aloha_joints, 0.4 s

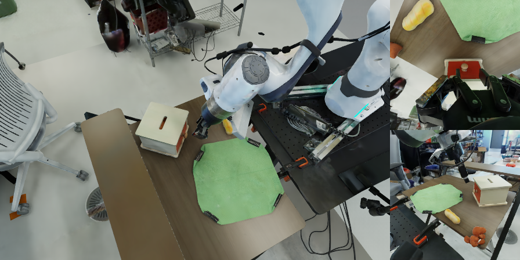R joints -14 20 5 -129 -53 163 81, 590 -76 133, 28 -24 -93, 64 76 0, 47. Camera 762 309 842, -19 -47 -86, -92 39 0
[-0.244, 0.349, 0.096, -2.258, -0.928, 2.841, 1.407, 0.53]

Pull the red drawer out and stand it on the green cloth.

[-0.224, 0.496, 0.040, -2.149, -1.003, 2.884, 1.459, 0.53]
